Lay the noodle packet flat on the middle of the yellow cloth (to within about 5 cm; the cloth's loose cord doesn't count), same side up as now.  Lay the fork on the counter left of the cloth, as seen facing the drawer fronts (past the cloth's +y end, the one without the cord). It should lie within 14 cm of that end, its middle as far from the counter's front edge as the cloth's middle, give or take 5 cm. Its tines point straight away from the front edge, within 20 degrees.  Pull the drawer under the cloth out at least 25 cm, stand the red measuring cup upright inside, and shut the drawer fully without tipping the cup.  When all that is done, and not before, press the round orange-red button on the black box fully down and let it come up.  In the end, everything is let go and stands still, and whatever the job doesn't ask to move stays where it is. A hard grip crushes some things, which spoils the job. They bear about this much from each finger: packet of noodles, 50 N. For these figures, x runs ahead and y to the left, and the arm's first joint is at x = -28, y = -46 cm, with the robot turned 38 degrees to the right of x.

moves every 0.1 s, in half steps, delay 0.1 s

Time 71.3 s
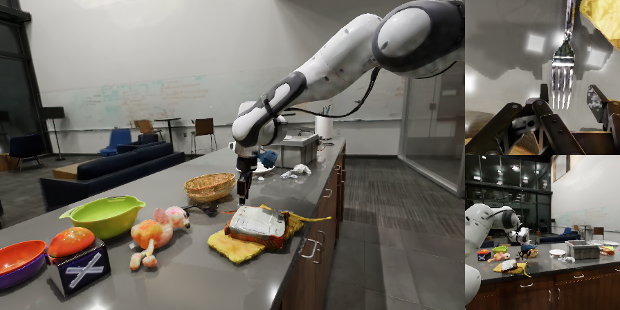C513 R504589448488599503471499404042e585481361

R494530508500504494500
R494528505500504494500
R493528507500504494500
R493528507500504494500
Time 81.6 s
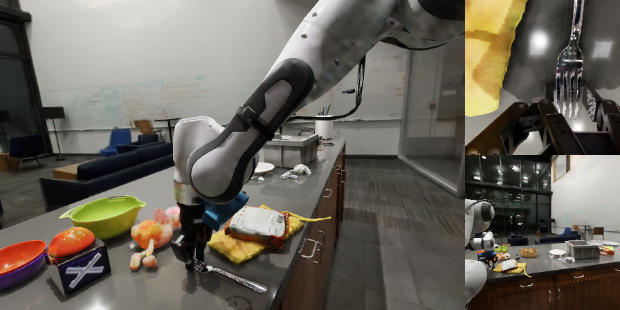C513 R470596374491599505451500413037e572471334

R504500499499500499506
hold
hold
hold
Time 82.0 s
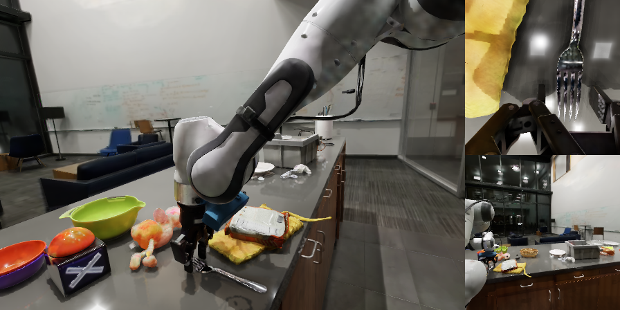C513 R471596373491599505451500413047e572471334

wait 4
R499462499
R499428499
R456404496505496512500
R415390492508492525500
R385394487512488532500
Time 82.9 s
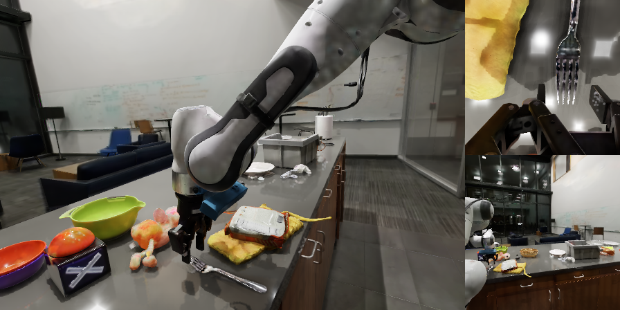C513 R468588374489599506451500413047e573469333

R366404488515486538500
R356412491517486541500
R354418495517486541500
R349420498519484539500
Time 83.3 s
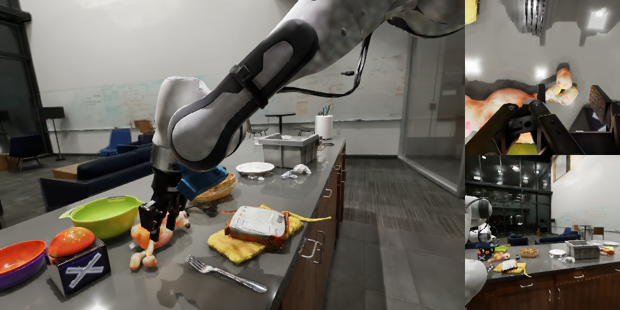C513 R451572372471595511456497410047e574468330

R344422499520484541500
R354436501518486538500
R368448502516486534500
R379458503515488529500
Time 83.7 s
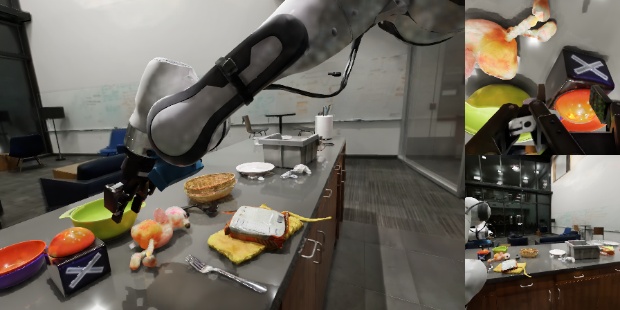C513 R432559371454587516462497408047e570471330

R405472504513490523500
R403480503513490523478
R402484501513490526478
R404488500513490526480
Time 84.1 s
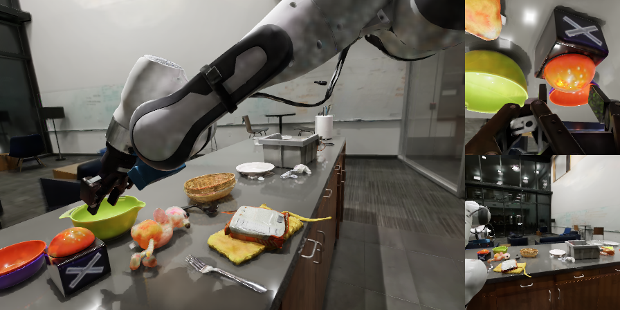C513 R420553371444581518466497406041e566476330

R422496499512492519489
R431500500510492518473
R436500500512492516475
R440498502510494515477
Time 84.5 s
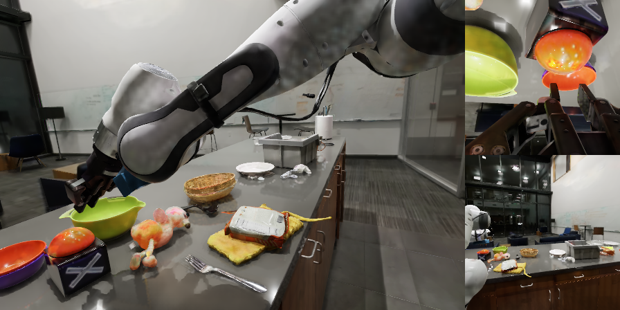C513 R412552370437575519469497405019e562482331

R445500501510494515486
R450500501509494513495
R455500500509494513500
R457500500508494512500
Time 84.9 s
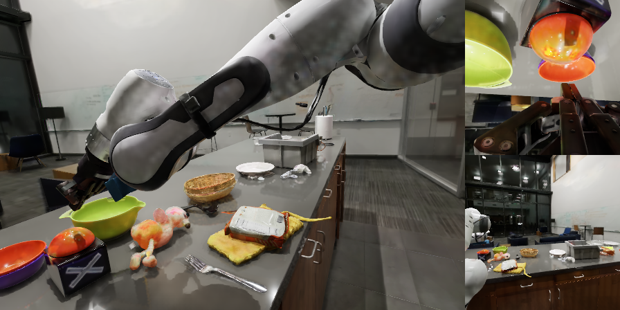C513 R406552371433572519470498405000e559486331

R459500499509496510500
R460500498509496510500
R468502497508496509500
R473502497507496507500
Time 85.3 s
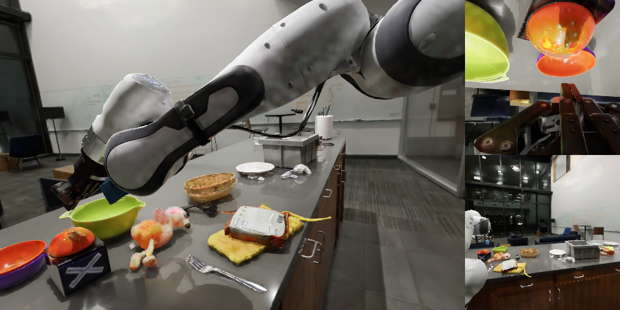C513 R403552371431570519471498404000e557489331

R480502499507496507500
R483500499507496507500
R485500498507496505500
R486502499507498505500
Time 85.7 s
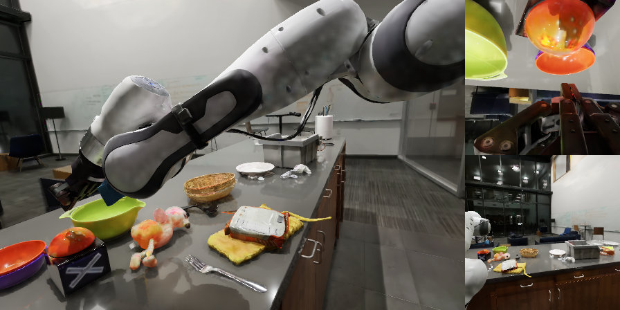C513 R402552371430569519472498404000e556491331

R487502498505498503500
R490502498
R494502500
hold
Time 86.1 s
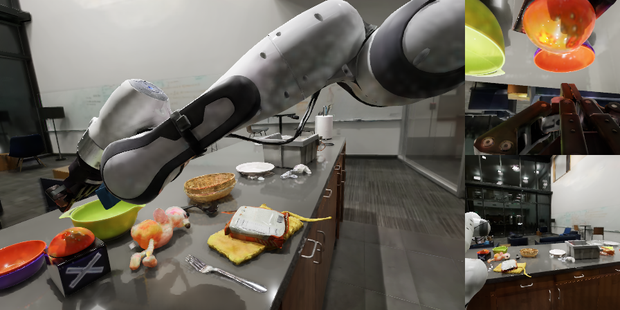C513 R400552370429567520473500404000e556492331

hold
hold
hold
hold
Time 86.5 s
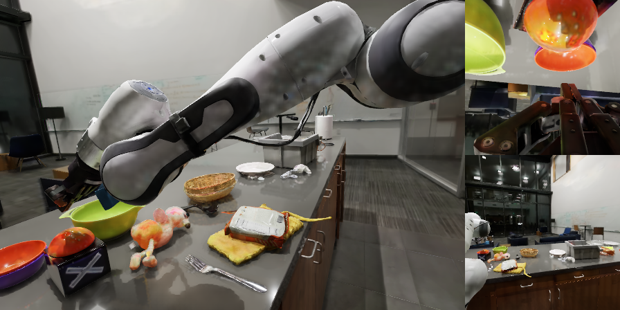C513 R400552371428567521473500404000e555493331

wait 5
R493518507498500494500
R484536515495502488500
R482550513495502488500
R481552509496500493500
R484542503
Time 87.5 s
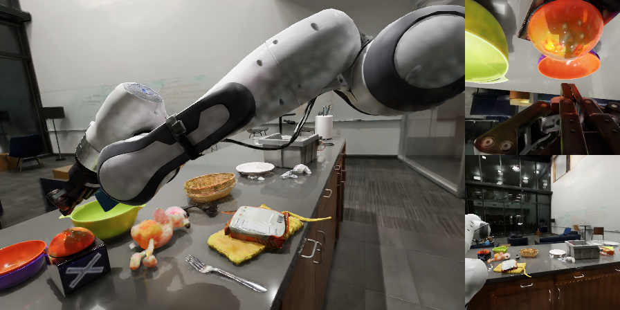C513 R400556372432570521472501404000e554496331

R492536499
R497528497
R499520496
R500516497
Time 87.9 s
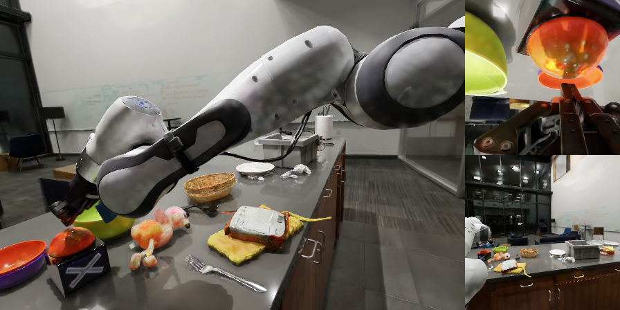C513 R399562372433571520472501404000e553500331

R502516496
R502516496
R502520496
R502522496
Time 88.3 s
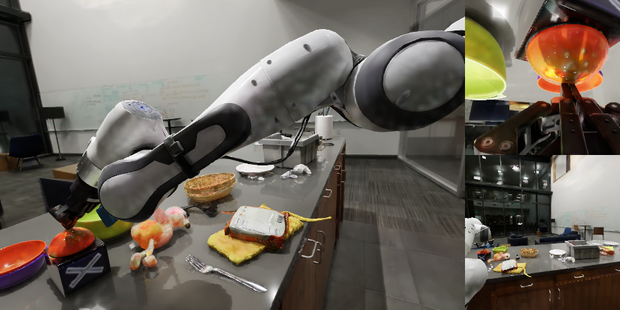C513 R399564372433571520472501404000e552501332

R501520499
R503518497
R503518497
R503516497
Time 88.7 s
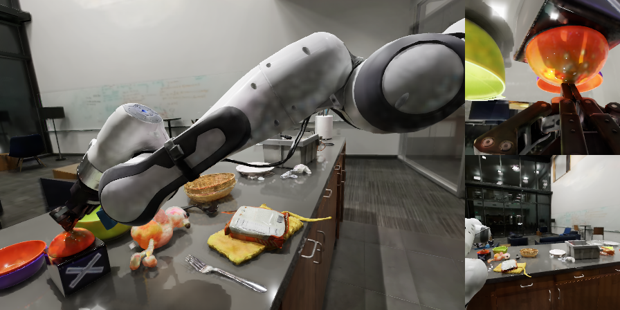C513 R399565372432571520472500404000e552502332

R504516499
R504516499
R504514499
R504512499
R504512499
R504512499
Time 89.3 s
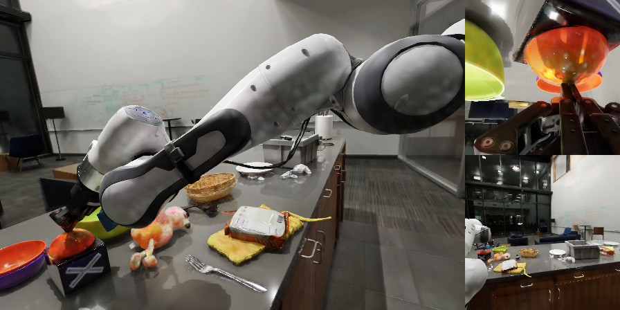C513 R399566372432570520472500404000e552502332

R504512499
R504512499
R504512499
R504512499
R504512499
R504512499
R504512499
R504472499
R504432499
R522416494499500499521
R536404489497500497521
R553406485497500497540
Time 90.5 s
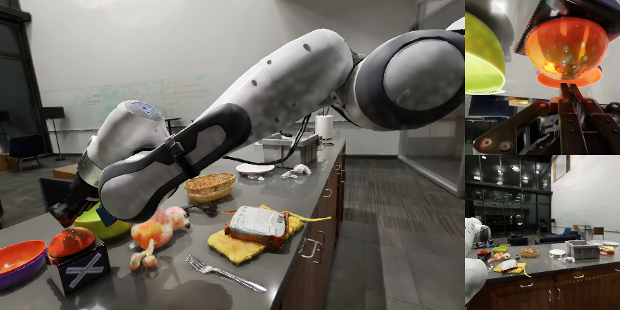C513 R399561372431569520472501404006e553499331

R565410480496500496532
R572414476496500496540
R574414475496500498537
R575414473496502498540
